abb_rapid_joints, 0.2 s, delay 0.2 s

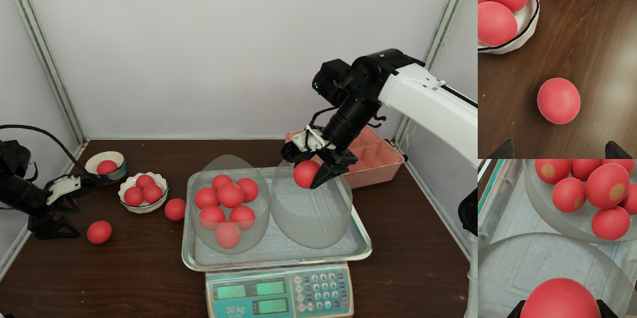R joints 32 113 122 -89 -25 -85, 299 -132 235, -8 45 -89, 88 45 14, 54. L joints 15 92 63 -57 29 81, 298 395 88, 18 -46 -87, -92 -39 2, 75. Camera -162 14 657, 77 -1 -64, -1 -100 0
T_ROB_R: MoveAbsJ [31.8,112.9,122.2,-89.0,-25.1,-84.7], vmax, fine, tool0;
T_ROB_R: g_MoveTo 53.6;
T_ROB_L: MoveAbsJ [15.2,92.0,62.5,-57.1,29.1,81.4], vmax, fine, tool0;
T_ROB_L: g_MoveTo 75.4;

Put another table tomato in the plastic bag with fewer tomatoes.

T_ROB_R: MoveAbsJ [33.8,106.2,96.6,-67.0,-24.6,-82.2], vmax, fine, tool0;
T_ROB_R: g_MoveTo 51.5;
T_ROB_L: MoveAbsJ [10.0,95.7,56.6,-44.7,28.9,75.8], vmax, fine, tool0;
T_ROB_L: g_MoveTo 76.1;
